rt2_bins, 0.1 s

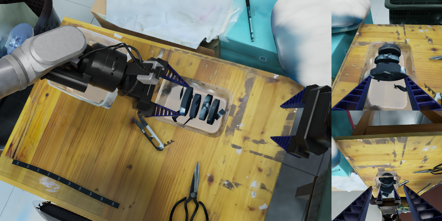R 396 -174 123, 0 50 -86, -100 -1 0, 65. L 397 46 51, 6 -84 -54, -100 -7 0, 68. Camera 209 -142 857, 18 25 -95, 35 -92 -18

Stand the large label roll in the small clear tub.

0 128 128 128 128 128 128 95 128 128 127 128 128 128 185
